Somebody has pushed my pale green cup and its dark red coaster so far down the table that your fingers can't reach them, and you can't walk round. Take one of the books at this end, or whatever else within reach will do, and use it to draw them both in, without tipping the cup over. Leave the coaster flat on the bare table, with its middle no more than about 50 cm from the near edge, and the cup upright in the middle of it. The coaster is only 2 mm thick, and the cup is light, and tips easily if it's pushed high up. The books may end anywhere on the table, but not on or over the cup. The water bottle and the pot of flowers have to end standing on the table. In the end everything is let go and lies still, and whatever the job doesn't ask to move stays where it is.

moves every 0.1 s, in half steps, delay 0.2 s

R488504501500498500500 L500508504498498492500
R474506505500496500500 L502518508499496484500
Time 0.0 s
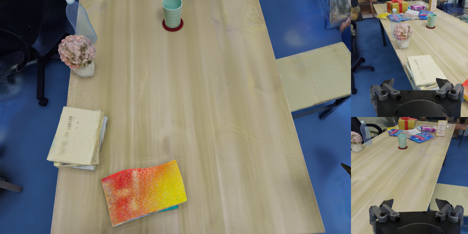C566 R601650294463559572589500546090e610620154 L382652279527558577595496469090e396619139

R439514509500488500500e516462505 L501542518498492466493e475478513
R413520514500484500500e525450511 L501558526494488450493e461472522
R387532512498478500500 L497582528491486437488
R373532516498476500500 L496588532491482429491
R365530517500476500496e549472554 L496590534492480426488e449508552
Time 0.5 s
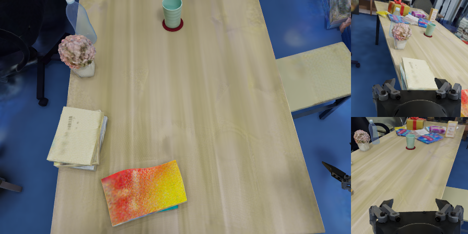C566 R585654297456559568584499555090e615615158 L384662284540547578590462477082e390618143

R365530515500474502500e557464567 L498590536492482424492e441498561
R365536509498474502495 L497600530488484425488
R369534514498474500500 L496598532490484427492
R367530514498474500500 L500592536491484429489e456536580
R369528514500474500500 L502590538491484431492e462540584
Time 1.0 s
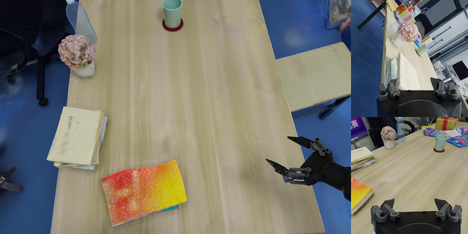C566 R553662302443559557571499571085e627609178 L384682294551519584546412492064e379625158

R369530514500474500500e546458664 L510582537491488447494
R371532514498474500500e531448684 L518566539492492460500
R373536512498474500495 L516536533497494474500e494532542
R377538514498476500495 L511522523499496484500e486506537
R379538514498476498495 L508514508498500494500
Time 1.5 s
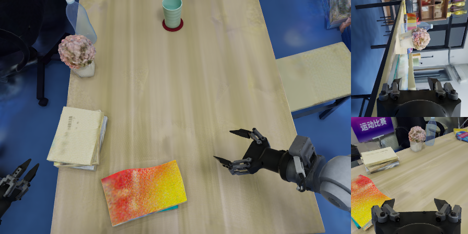C566 R519669307431558544553499585084e635600219 L387698303546501589503400499056e375636172

R379538516498476498500 L502504504
R377536518500476498500 Le481478517
R379534522500476498500 Le477472521
R379532522500478500500 L502504498
R379532526500478500500 L502504498
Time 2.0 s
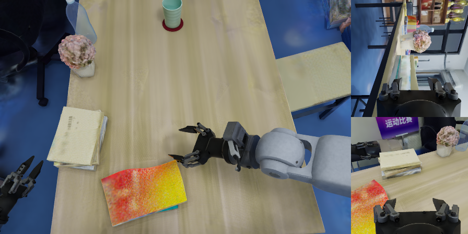C566 R487678310424559527533499594079e620595263 L387699305546500589500400500056e372635177

R377534524500478500495
R376530528502478500495 Le481476521
R383540524500484500500 Le479472525
R387548526500490500500 L502502498
R409552518
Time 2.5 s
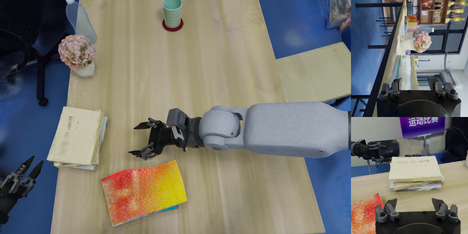C566 R455686315420559512514499599075e595600289 L387699305546500589500400500056e370632179

R429548515
R455534512 Le487482517
R472522507e459498514 Le485480519
R488508507e476488509
R498506504
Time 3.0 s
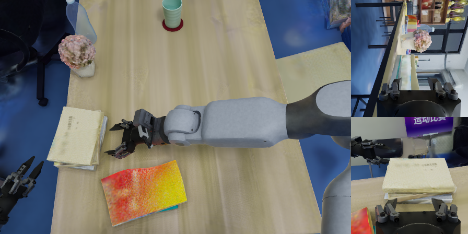C566 R438696318420559510512500599075e577607297 L387699305546500589500400500056e369630181

R502502504
hold
hold
hold
hold
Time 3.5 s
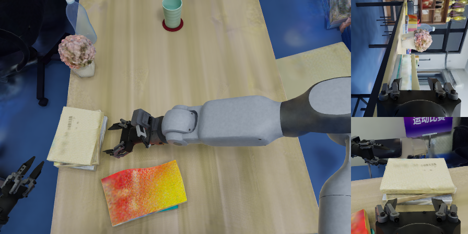C566 R438696318420559510512499599075e574606298 L387699305546500589500400500056e368629182

hold
R488508501 L506500508
R476516501 L509500516
R460520500 L515500529500502500494
R452518504 L520500535500502498494
R446508505e445504511 L519498529500502498495
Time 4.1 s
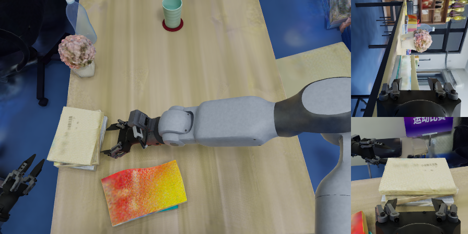C566 R434699318420559510512499599075e570607299 L389699308546500589500400500054e368630183

R448504507e445500509 L513500519e495500516
R458500506 L508502508e493492516
R470500507 L506502502
R484500503 L504502500500500500460
R494498502 L502500500500500500460
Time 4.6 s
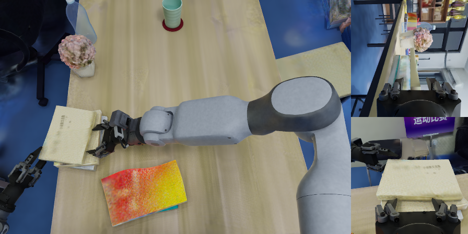C566 R422700319420559510512499599075e560609301 L391699312547500588499400500050e368632186

L502500500500500500462
L502500500500500500481
L502498500500500500485
L502498500500500500485
L502498500500500500485
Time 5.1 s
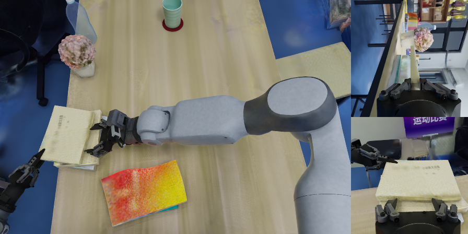C566 R422700320420559510512499599075e559609301 L391699312547500588500400500016e368632186

R506496498
R514494497
R528488495
R536484496
R532488498 Le493490512
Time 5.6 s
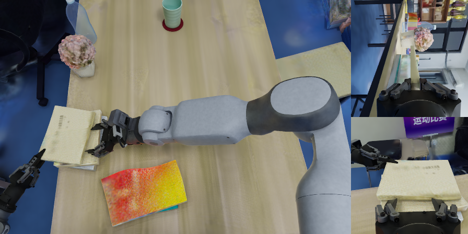C566 R424699319420559510512500599075e561609301 L392699312547500588500400500016e367631186

R520492497 Le491488512
R510496496
R504498498
hold
hold
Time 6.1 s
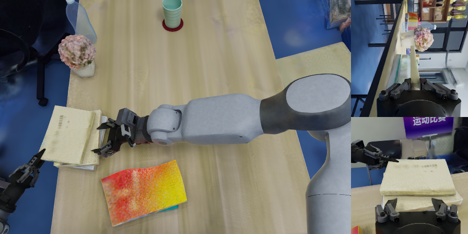C566 R428697319420559510512500599075e566606300 L392699312547500588500400501016e367630187

hold
hold
hold
hold
hold
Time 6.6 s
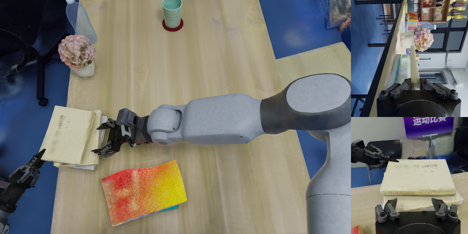C566 R429697319420559510512499599075e568605300 L392699312547500588500400500016e366629188

R514496501
R528490503
R560478509 L500486502
R584468512500504500500 L502474502
R605472531502520502500 L516448507500502502490
R610478541504530502500 L524430509502502504490
R614486544502534502500 L549436520505504514490
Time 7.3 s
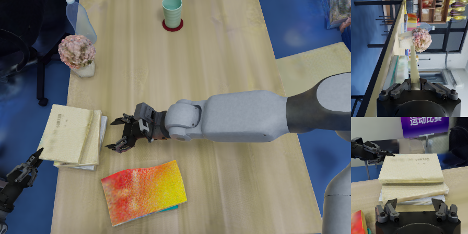C566 R446691324421558516519498598075e581601296 L391695313546501589500400501016e365624189

R610484545502536504500 L569454529505506524490
R610486545502538504504 L590462540506508532490
R610486545502538504500 L600460551512510541490
R608484547502538504505 L605456555514510541490
R610484549502540504500 L601454561514508541490
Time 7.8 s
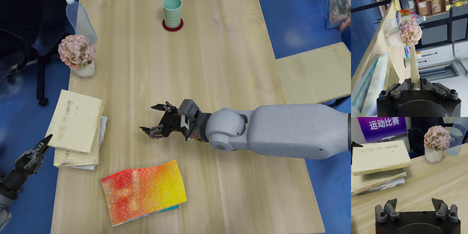C566 R476687338430556544551496586078e603599284 L407684321549509587527404495016e361613194

R610484549502540504500 L597458569512508541490
R610486549502540504500 L592460577514506539490
R610486551502540504505 L582462590514506537490e529612521
R610486551504538504505 L575468598512508537490
R610486551504538504505 L559472609514506535490
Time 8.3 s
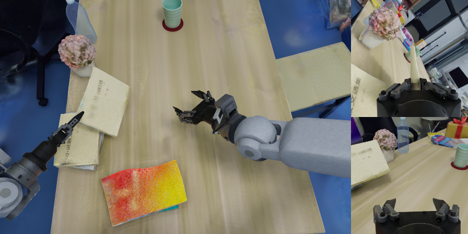C566 R505683352450552569579496561081e616599271 L429678339549521585561423484016e364625200

R612488552502540504500 L548476617512504533490
R608486551502538504500 L538490622511502529490
R608484553504536504500 L532490626511504529490e561574607
R594488547504532502500 L526498625509504528490e563558611
R578492538502526502500 L522496627509502526490
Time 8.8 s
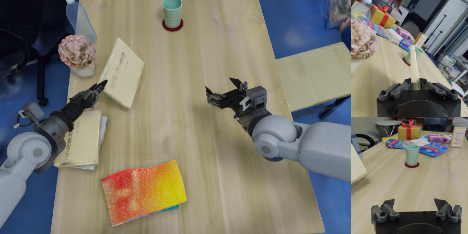C566 R534679366475549584595498530086e622599263 L442676368546528584581447473016e375647220

R549494524500516502500 L522496627509502528490
R533496518500510502500 L526498627509502528490
R514498509 L526498623509502528490
R506498504 L524502617507502528490
L517500599505502522490
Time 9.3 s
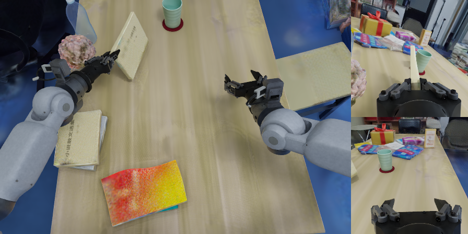C566 R546678372486548587599499517086e624599261 L448677399541533585590472468016e390652247

L512500581505502518490e555482571
L505500556505500512490e540490546
L504498536502500506490
Re496492506 L501494518
Re496492506 L500492508
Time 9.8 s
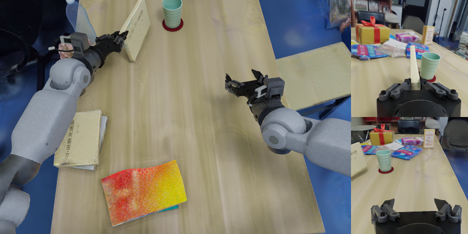C566 R546678372486548587599499517086e624599261 L452678416538536585593486465016e400648263

L504496502
L504498502
L504498502
L502496502
L500496502
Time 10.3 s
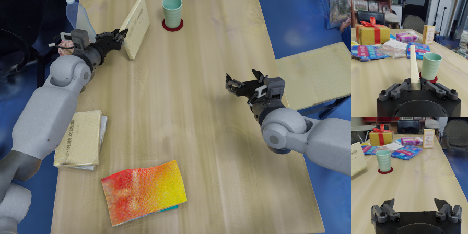C566 R546678372486548587599499516086e624598261 L452677417538536585593486465016e401647265

hold
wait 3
L507502512
L513506523
L528512543500502500490
L533520560500504500490
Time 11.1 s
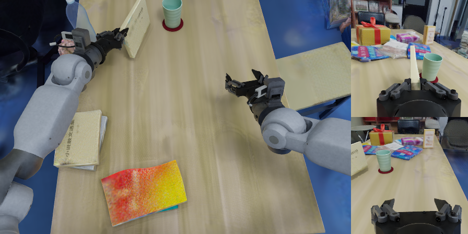C566 R546678372486548587599499517086e623598262 L453677420537536586593487465016e406646268

L533522566
L527526565500502500490
L524522543
L519518521
L530510503498508500490
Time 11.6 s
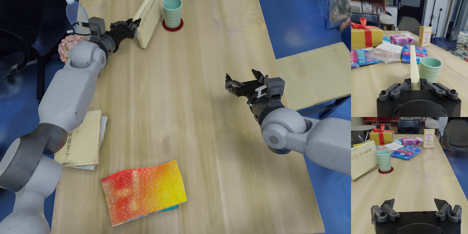C566 R546678372486548587599499517086e623598262 L464681434541534585591487462016e421640280

L544504494498518500490
L555500487500518500490
L559500481500514502490
R497504512 L565504473500516500490
R495510524500502500500 L572504469500518500490
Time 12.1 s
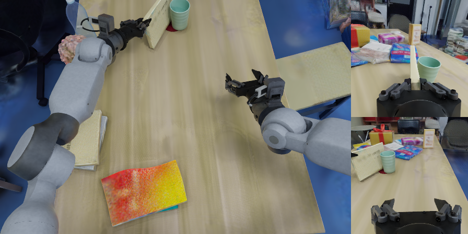C566 R546678372486548587599499517086e622599263 L474682433549535580587487452016e428636284

R487522553502504498500 L569504471500520500490
R482530575500506498500 L567504471498522500490
R479538599500508500500 L563502471498520500490
R478542615502508500500 L556500471500518500490
R478546617500508498500 L549502472500516500490
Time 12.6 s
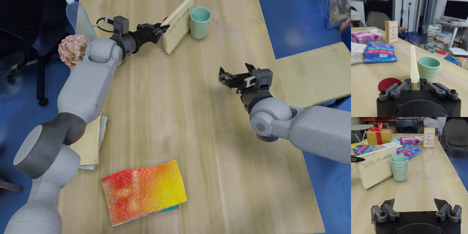C566 R541684387488548587599500513086e613602274 L491682425562536570577487438016e430636285

R480544615500508498500e406526571 L545500474500514500490
R485534597502508500500e415520556 L517494489500508500490
R494528580502506498500 L490488502
R501524552 L455480520502500502490
R502514532 L433472529504496506490
